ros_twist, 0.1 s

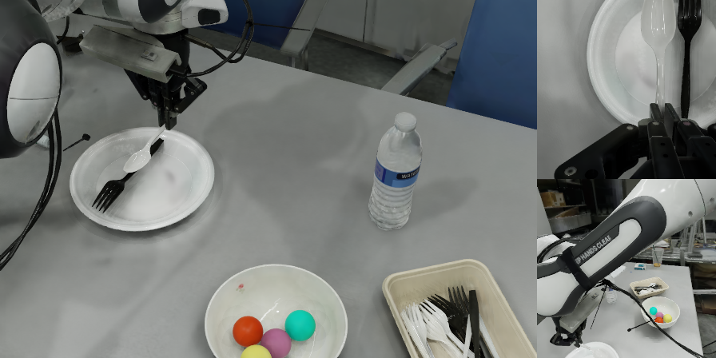R 673 277 123, -7 0 -100, -15 99 1, 9. Camera 105 -353 835, 56 43 -71, 61 -79 0

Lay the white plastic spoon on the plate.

twist: {linear: {x: -0.014, y: -0.005, z: -0.188}, angular: {x: 0.00, y: 0.02, z: 0.01}}
gripper: {position: 0.000}
